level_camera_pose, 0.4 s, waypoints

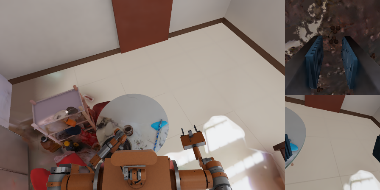R 328 1212 481, -5 35 93, 95 -29 16, 88. L -247 1440 390, -10 98 -19, -61 -21 -76, 20. Camera 1470, -2 83 55, 100 2 0
R582803370495535593595471516088 L438860347490598481439479424020

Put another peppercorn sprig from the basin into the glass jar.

L438860348490598481439479424001
